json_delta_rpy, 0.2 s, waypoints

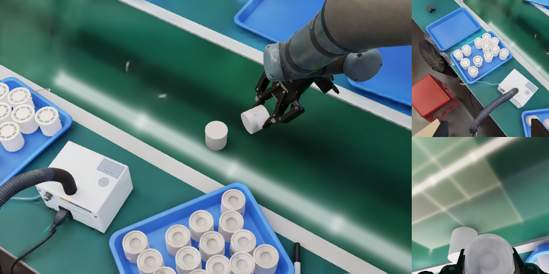R 580 -295 85, -10 63 -77, -99 -16 0, 50. L 371 301 627, 47 3 -88, 1 -100 -3, 87. Camera -74 65 1057, 54 -18 -82, -32 -95 0

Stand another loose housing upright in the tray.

{"right": {"position": {"x": -33.3, "y": 56.0, "z": 16.0}, "rotation": {"roll": -17.0, "pitch": -1.8, "yaw": -14.4}, "grip": 0.39}}
